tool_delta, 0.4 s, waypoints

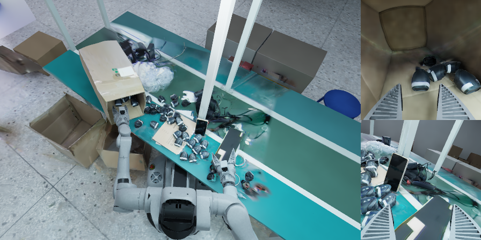R 284 1211 505, 4 37 93, 94 -32 8, 119. L -427 1267 879, -32 37 87, 94 24 25, 75. Camera 1347, 1 85 52, 100 -2 0

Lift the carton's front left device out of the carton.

L502499501500500500489
